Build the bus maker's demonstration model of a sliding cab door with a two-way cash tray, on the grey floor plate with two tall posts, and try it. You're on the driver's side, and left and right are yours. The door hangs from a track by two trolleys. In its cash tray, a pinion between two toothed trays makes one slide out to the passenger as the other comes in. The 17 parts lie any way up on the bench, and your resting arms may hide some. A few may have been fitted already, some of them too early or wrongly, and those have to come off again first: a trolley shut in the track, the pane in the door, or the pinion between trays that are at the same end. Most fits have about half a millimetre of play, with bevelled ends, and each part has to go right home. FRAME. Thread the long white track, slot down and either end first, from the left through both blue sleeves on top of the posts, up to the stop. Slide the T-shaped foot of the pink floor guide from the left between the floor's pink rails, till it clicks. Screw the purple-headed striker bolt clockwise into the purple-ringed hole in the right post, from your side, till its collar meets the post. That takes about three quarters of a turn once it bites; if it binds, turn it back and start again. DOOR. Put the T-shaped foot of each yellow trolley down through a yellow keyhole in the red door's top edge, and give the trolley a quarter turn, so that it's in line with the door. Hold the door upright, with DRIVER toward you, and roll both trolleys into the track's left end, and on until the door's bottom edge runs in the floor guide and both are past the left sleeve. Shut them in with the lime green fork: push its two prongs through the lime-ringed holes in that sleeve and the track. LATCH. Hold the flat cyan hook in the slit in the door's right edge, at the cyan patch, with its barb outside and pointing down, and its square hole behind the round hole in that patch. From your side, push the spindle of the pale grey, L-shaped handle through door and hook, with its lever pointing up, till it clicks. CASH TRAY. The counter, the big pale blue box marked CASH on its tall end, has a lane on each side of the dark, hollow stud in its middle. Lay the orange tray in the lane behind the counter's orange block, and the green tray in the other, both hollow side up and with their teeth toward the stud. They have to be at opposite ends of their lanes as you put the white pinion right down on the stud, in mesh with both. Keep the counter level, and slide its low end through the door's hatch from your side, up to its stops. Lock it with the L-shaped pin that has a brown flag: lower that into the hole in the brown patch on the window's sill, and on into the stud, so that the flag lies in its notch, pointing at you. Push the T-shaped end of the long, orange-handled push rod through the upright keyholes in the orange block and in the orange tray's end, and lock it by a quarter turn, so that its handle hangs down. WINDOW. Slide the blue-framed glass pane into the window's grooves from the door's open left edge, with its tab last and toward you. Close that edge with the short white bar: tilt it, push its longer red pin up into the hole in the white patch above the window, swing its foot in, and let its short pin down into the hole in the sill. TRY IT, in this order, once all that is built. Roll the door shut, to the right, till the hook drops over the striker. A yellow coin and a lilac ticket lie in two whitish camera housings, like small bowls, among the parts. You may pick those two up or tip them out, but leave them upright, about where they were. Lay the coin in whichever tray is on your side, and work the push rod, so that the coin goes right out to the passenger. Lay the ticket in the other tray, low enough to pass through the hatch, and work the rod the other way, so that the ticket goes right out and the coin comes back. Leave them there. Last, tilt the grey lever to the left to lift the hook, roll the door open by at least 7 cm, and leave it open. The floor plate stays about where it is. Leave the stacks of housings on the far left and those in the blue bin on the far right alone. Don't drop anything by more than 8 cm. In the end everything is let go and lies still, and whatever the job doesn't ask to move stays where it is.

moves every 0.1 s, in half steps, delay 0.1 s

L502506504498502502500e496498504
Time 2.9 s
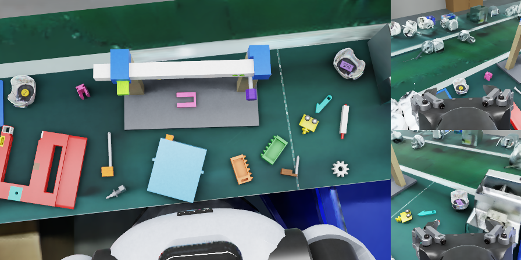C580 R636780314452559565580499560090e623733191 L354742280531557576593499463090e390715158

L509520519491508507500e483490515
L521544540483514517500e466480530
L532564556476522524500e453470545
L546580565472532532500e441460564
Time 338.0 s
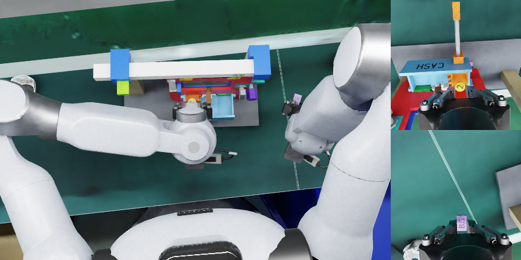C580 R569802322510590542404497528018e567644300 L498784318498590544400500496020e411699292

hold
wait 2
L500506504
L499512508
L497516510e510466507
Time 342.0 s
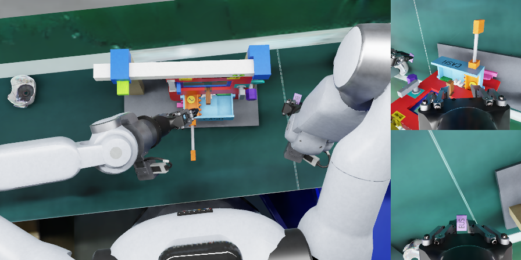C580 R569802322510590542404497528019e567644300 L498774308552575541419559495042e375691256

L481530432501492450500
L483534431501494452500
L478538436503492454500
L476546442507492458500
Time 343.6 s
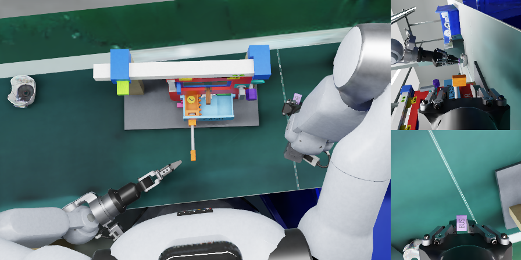C580 R569802322510590542404497528019e567644300 L491795281584503554493599507042e373723237

hold
L516500507502500498500
L529500512502502496500
L531500512
L523502512500500498500
L517502509
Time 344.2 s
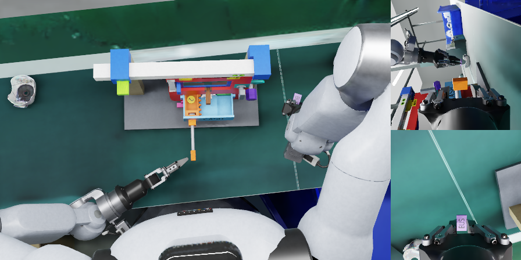C580 R569802322510590542404497528019e567644300 L496795283585500553495600508042e375726240

L515502509
L511502509
L512502507e503510492
L510502507e503510490
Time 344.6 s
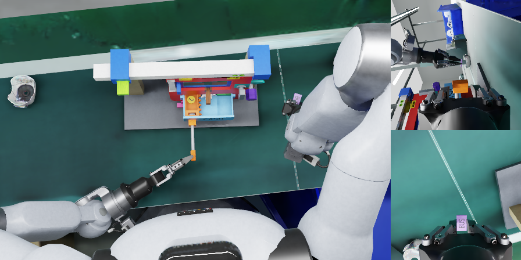C580 R569802322510590542404497528019e567644300 L499795285585500553495600508042e377728241

L510500505
L508500505
L508500503
L504500502
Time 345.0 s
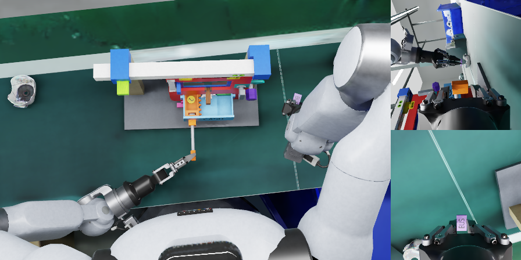C580 R569802322510590542404497528019e567644300 L501795286585500553495600508042e377729240

hold
L500500500500502500460
L500500500500502500460
L500500502500500500469
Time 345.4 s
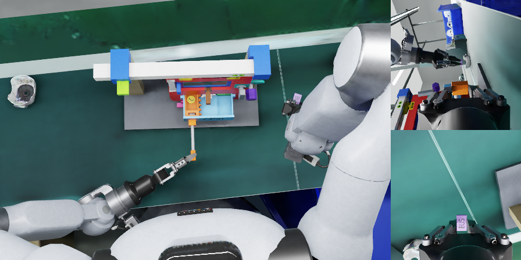C580 R569802322510590542404497528019e567644300 L501795286585500553495600508030e377729240

L500500500500500500471
L500500500500500500471
L500500500500500500471
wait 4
R479484485500494500490 L500498504498500498490
R460466469500490498490 L499496508496500496490
R451462460498488500490e504466474 L499494510496500496490
R451462460498488500490e518468473 L499494510496500496490
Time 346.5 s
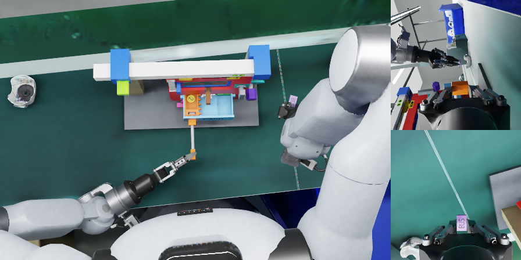C580 R563797318508590542403498523019e565640297 L501795287585499553497600506030e377729240

R449460460500490500490 L499494510494500496490
R447460460500490500490 L499494510494500496490
R444464464500488500490e508476476 L499496516
R440464472500486500490e517480479 L499496520
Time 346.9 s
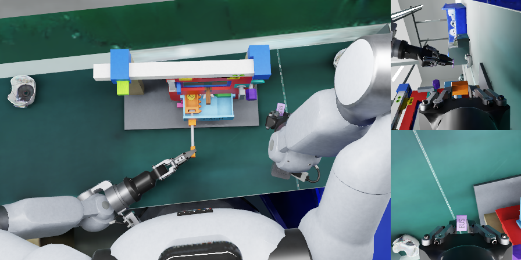C580 R553789311506590543401499516019e565634292 L501794288585499553500600502030e377729241

R442468474500488500490 L499498520
R437470486500488500490 L499500520
R432472491500486500490e505490490 L498500522
R440476498500488500490e518500495 L499500520
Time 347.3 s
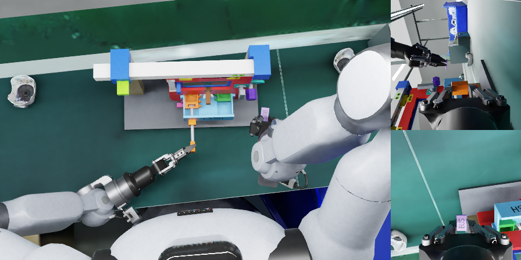C580 R543784308503590544400500509019e566631290 L501794291585499553500600503030e377728242

R438480500500490500490 L499500520
R429478507500488500490 L498500522
R435480510502488500490e506506504 L499500520
R442484520502492500490e515518515 L498500522
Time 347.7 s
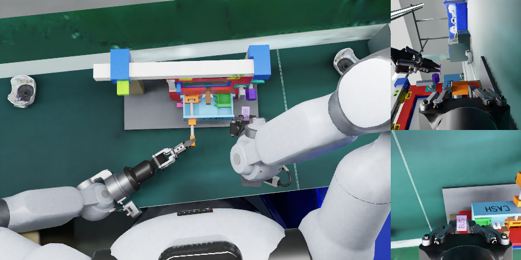C580 R529779309501590544400501500019e566631289 L500794296585499553500600503030e378728243

R447494518 L498500522
R458494521502496502490 L499498520
R471504516e507524521 L499498512
R477512516e512534529 L499500510
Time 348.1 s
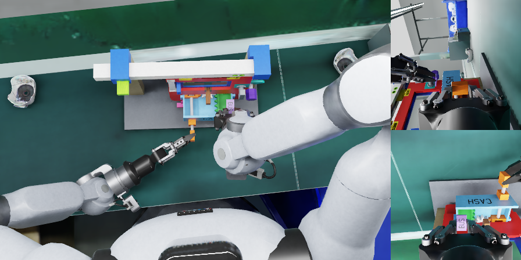C580 R521778313499589545400501497019e566634292 L500793299585499553500600503030e378728244

R477514514 L499500508
R485510511 L500500506
R496512504e513524517 L500500506
R502514500e523530520 L500500506
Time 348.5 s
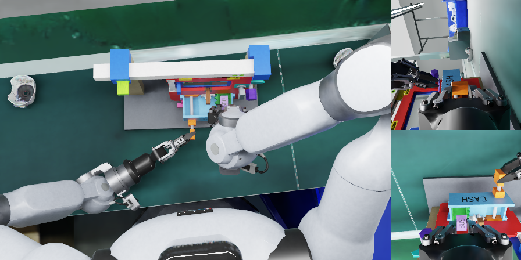C580 R519781315499589545400500497019e568639296 L500794299585499553500600503030e378728244

R502516496 L500500506
R500512498 L500500504
R502512500 L500500504
R504514500e519528515 L500500504
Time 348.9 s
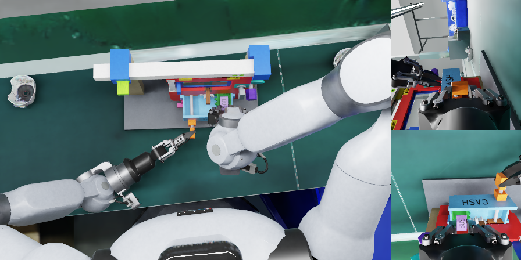C580 R519783315498590544400500497019e570643299 L500794300585499553500600503030e378728245

R504512498e525530514 L500500504
R500506496
hold
hold
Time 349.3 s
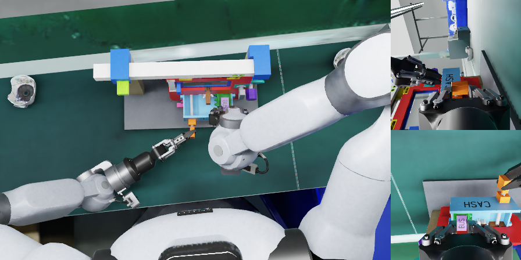C580 R519785315499590544400500497019e572647300 L500794300585499553500600503030e378728245

hold
R500508506498498500490 L500500502
R499516510 L500500504
R503520512
R503522510498500500490e517532513
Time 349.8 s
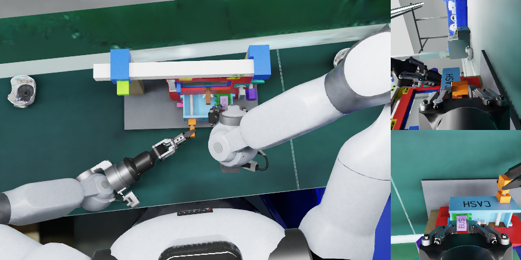C580 R519787316498590544400500496019e573648301 L500794301585499553500600502030e378728245

R502514506e521530511
R500512502
R498512502
R500514502
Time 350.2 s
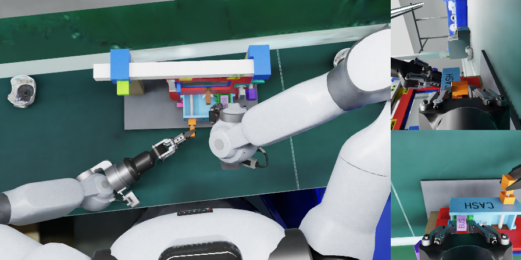C580 R519789317498590543400500496019e575652303 L500794301585499553500600502030e378728245

R500510500e511522509
R500508504e518522507
R499506508
R499504512
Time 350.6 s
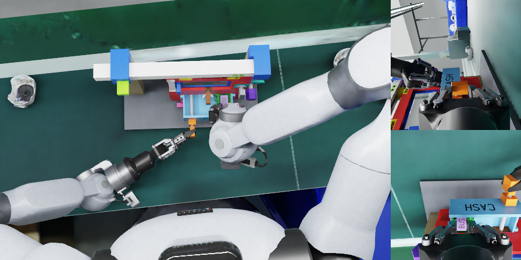C580 R519791318498590543400500496019e577655304 L500794301585499553500600502030e378728245

R499502508
hold
Re508510503
Re508510503
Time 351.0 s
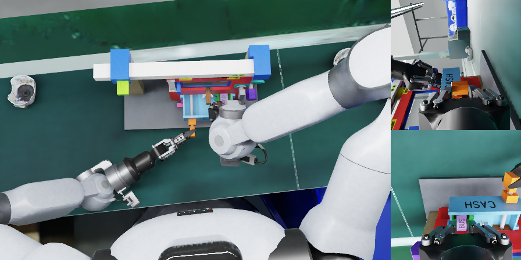C580 R519791320498590543400500496019e577656304 L500794301585499553500600502030e378728245

hold
hold
hold
R500500500498500500514
R500500500498500500505
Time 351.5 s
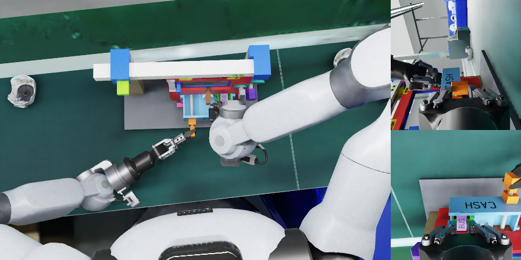C580 R519792319498591542400500496019e578657304 L500794301585499553500600502030e378728245

hold
hold
hold
hold
